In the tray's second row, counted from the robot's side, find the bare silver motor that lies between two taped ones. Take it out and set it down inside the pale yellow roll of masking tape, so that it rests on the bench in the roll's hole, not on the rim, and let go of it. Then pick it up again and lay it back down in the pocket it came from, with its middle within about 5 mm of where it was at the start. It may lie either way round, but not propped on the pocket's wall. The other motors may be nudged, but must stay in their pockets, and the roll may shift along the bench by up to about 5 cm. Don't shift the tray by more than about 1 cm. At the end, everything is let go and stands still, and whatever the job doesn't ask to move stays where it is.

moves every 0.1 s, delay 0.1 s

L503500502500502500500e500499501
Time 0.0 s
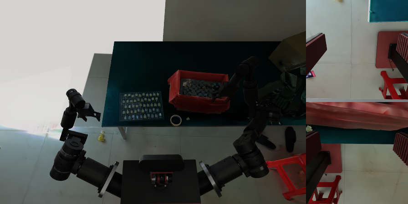C562 R616769395500600502600500500087e656737359 L393797370503600497600497500088e366769332

L509500506501506499500e501497504
L520502512501512498500e502496507
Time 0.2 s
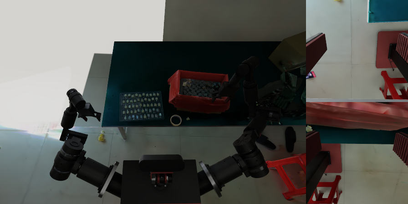C562 R616769395500600502600500501087e656737359 L394797371503600498600496497087e366769332

L530503517502517496500e503493511
L540503521502522495500e505491514
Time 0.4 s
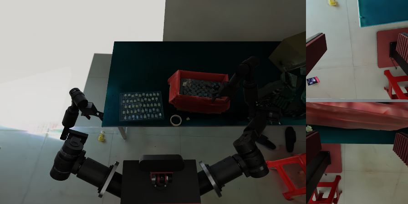C562 R616769395500600502600500501087e656737359 L400798374506600499599494485087e367768334

L547504523503525495500e506488517
L553505524504527495500e507487518
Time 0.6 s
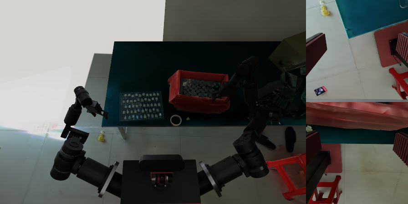C562 R616769395500600502600500501087e656737359 L407798377509600499596491472087e368767336

L556507523504529495500e508486519
L558508521504530494500e509484519
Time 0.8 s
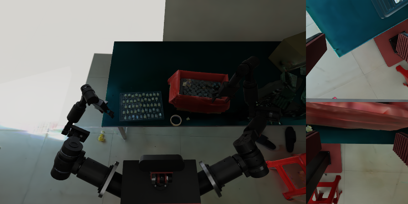C562 R616769395500600502600500501087e656737359 L422800384514599500584488447087e370764341

L557509520505529494500e509484518
L554509519506528495500e509483518
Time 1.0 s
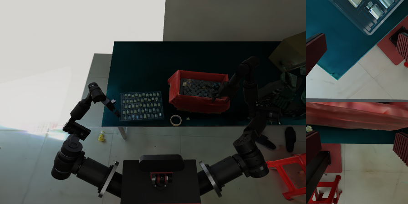C562 R616769395500600502600500501087e656737359 L434802388519598500569487428087e372760345

L551510518506527495500e509483517
L547511518506524495500e509483516
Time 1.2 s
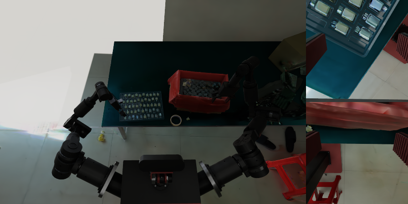C562 R616769395500600502600500501087e656737359 L446804392523597500550488414087e374757348

L541511518506521496500e508484514
L534509517506519497500e508485512
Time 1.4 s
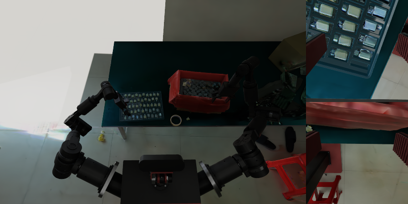C562 R616769395500600502600500501087e656737359 L456806396526596500533491406087e376754351

L527508515506515497500e506487510
L520506513505511498500e504490507
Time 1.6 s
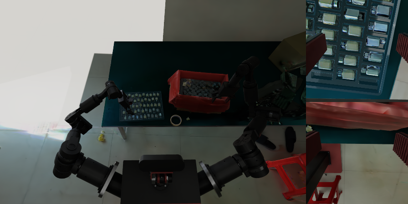C562 R616769395500600502600500500087e656737359 L464808399529596501520495402087e378751354

L513505511504508499500e503492506
L506502507502504499500e501495503
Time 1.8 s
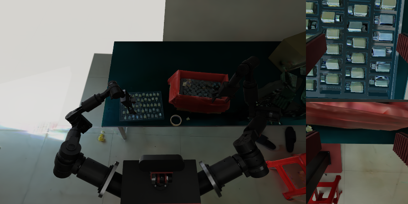C562 R616769395500600502600500500087e656737359 L468810401530595502511499401087e379749355

L500500503e500498501
L498500501
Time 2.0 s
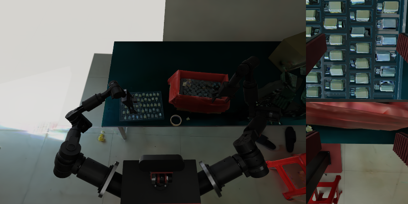C562 R616769395500600502600500500087e656737359 L469810403531595502509500400087e379748356

L498500500
L497499500
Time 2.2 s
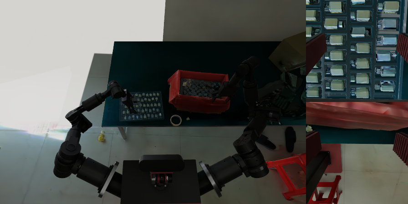C562 R616769395500600502600500500087e656737359 L469810403531595503509500400087e379748356

L497499501
L497499501
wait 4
L502503501500500500460
L504506501500500500460
L503507502500500500460
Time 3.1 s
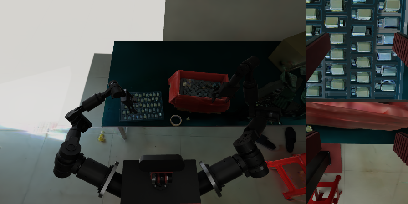C562 R616769395500600502600500500087e656737359 L469811403531595502509500400070e379748356

L503506501500500500473
L503505501500500500492
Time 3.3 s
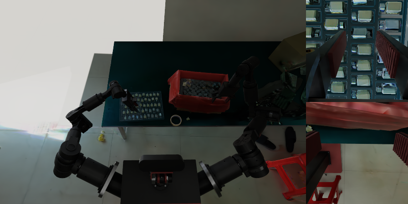C562 R616769395500600502600500500087e656737359 L470812403531595502509500400036e380749356

L504504501
L503504501
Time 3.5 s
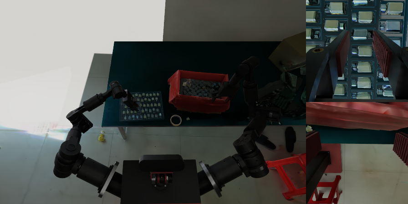C562 R616769395500600502600500500087e656737359 L471813404531595502509500400032e380749356

L502504501
L502504501
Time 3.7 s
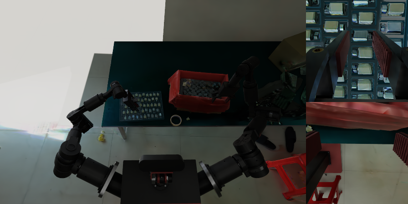C562 R616769395500600502600500500087e656737359 L471813404531595502509500400032e381749356

L502503501
L502502500
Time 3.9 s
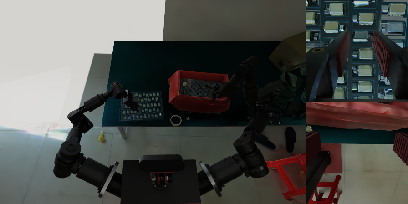C562 R616769395500600502600500500087e656737359 L471814404531595503509500400032e381749356

L501502500
L500502500
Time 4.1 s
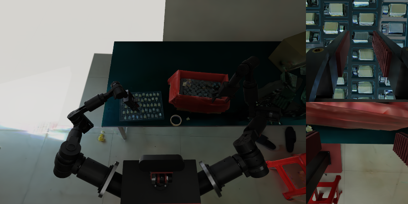C562 R616769395500600502600500500087e656737359 L472815404531595502509500400032e381750356

L500502501
L501503501
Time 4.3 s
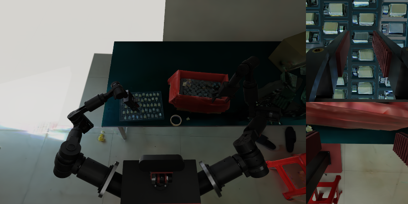C562 R616769395500600502600500500087e656737359 L472815404531595502509500400032e381750356

L501503500
L500503500
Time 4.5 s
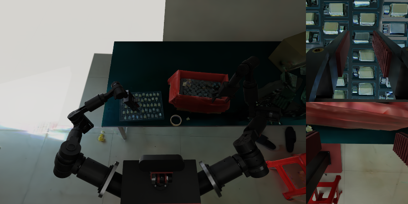C562 R616769395500600502600500500087e656737359 L472816404531595502509500400032e382750356

L500502500
L501502500
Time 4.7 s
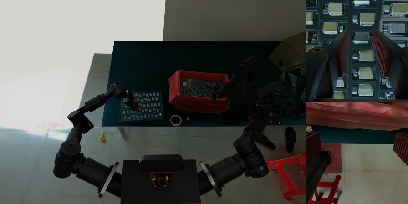C562 R616769395500600502600500500087e656737359 L472816404531595502509500400032e382750356

L501502500
L500503500
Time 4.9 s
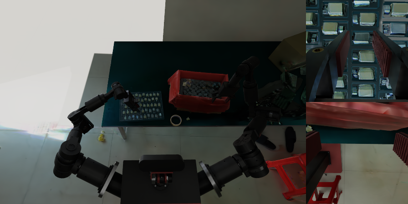C562 R616769395500600502600500500087e656737359 L472816404531595502509500400032e382750356

L500503500
L501502500
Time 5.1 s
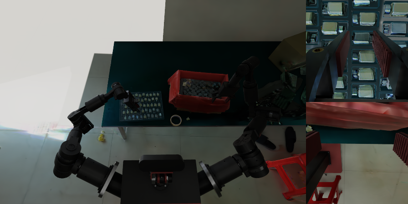C562 R616769395500600502600500500087e656737359 L472817404531595502509500400032e382750355

L501501500
hold
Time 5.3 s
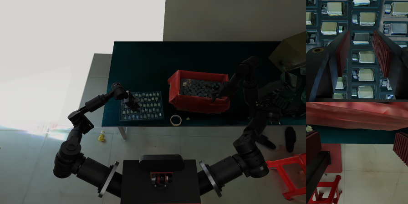C562 R616769395500600502600500500087e656737359 L472817404531595502509500400032e382751355

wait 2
L500501501
L500502501
L500503500
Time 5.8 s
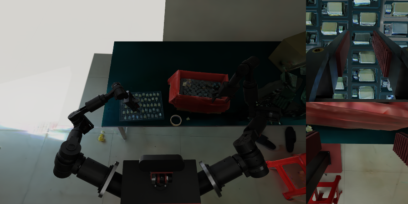C562 R616769395500600502600500500087e656737359 L472818404531595503509500400032e382751355

L500503500
L500503500
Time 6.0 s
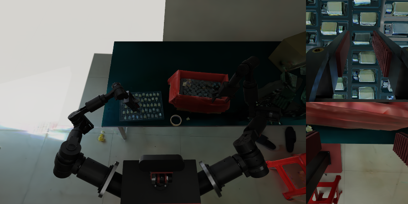C562 R616769395500600502600500500087e656737359 L472818404531595503509500400032e382751355

hold
L500502500
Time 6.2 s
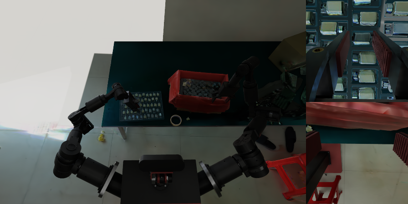C562 R616769395500600502600500500087e656737359 L472819404531595503509500400032e382751355

L500502500
L500503500
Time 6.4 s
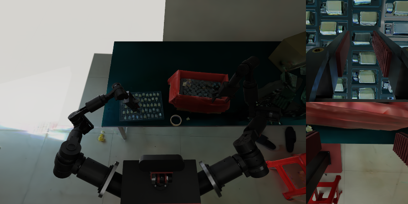C562 R616769395500600502600500500087e656737359 L472819404531595503509500400032e382751355

L500503500
L500503500
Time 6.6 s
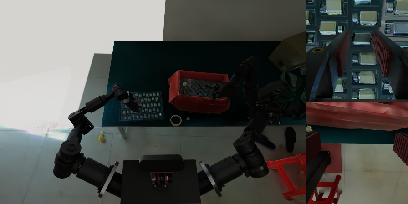C562 R616769395500600502600500500087e656737359 L472819404531595503509500400032e382751355

L500502500
L500502500
